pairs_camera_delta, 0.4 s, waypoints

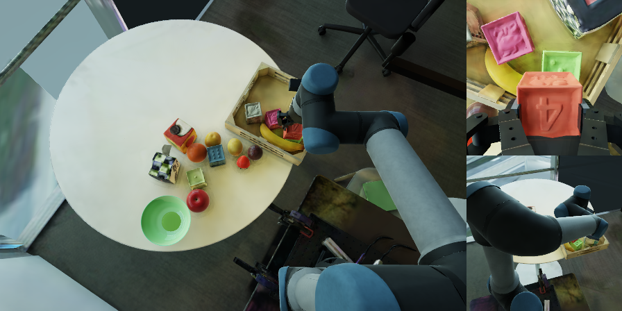R 195 -91 913, 0 28 96, 100 8 -2, 46. Camera 983, 1 -28 -96

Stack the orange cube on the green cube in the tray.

position x=+17 y=+2 z=+1 rotation rx=+0.0 ry=+0.7 rz=+2.4 grip=-40
